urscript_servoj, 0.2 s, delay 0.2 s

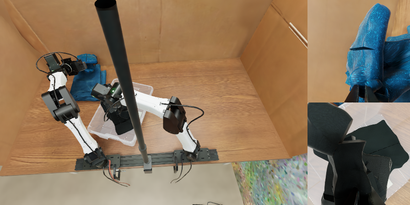R joints 64 117 115 -67 20 26, 265 148 206, 46 15 -88, 53 -83 14, 9. L joints 25 123 103 -12 37 93, 581 409 217, 87 -26 -43, -48 -17 -86, 8. Camera -189 -31 926, 52 -3 -85, -7 -100 -1
servoj([1.1174, 2.0386, 2.0016, -1.1715, 0.3526, 0.4463]) # right
rq_move(230) # right
servoj([0.4348, 2.1451, 1.8024, -0.2100, 0.6447, 1.6260]) # left
rq_move(232) # left

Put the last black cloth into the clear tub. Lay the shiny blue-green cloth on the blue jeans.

servoj([1.1775, 2.2177, 2.0207, -1.1913, 0.2908, 0.3570]) # right
rq_move(255) # right
servoj([0.4501, 2.0023, 1.5301, -0.3094, 0.6426, 1.6678]) # left
rq_move(255) # left
